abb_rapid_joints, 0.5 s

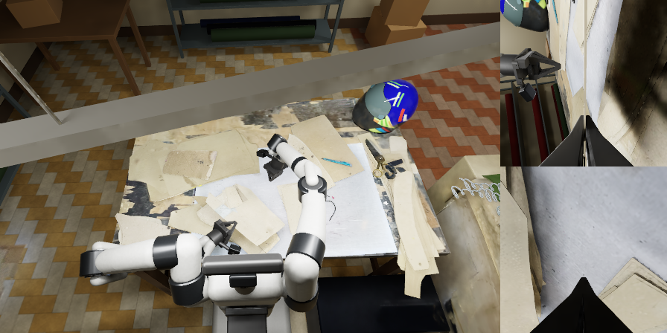R joints -75 14 -77 -48 48 66 -58, 487 -118 92, -22 26 -94, 60 -72 -34, 0. L joints -43 79 -103 -141 -56 26 14, 268 46 125, 65 -66 -39, -28 27 -92, 2. Camera -160 -24 1204, 54 0 -84, -4 -100 -2
T_ROB_R: MoveAbsJ [-75.3,13.9,-76.6,-48.1,48.2,66.1,-57.6], vmax, fine, tool0;
T_ROB_R: g_MoveTo 0.0;
T_ROB_L: MoveAbsJ [-42.9,79.4,-102.8,-141.1,-56.4,25.6,14.0], vmax, fine, tool0;
T_ROB_L: g_MoveTo 1.7;

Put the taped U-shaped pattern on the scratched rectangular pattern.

T_ROB_L: MoveAbsJ [-43.1,80.5,-94.8,-138.1,-47.2,22.9,15.4], vmax, fine, tool0;
T_ROB_L: g_MoveTo 0.0;
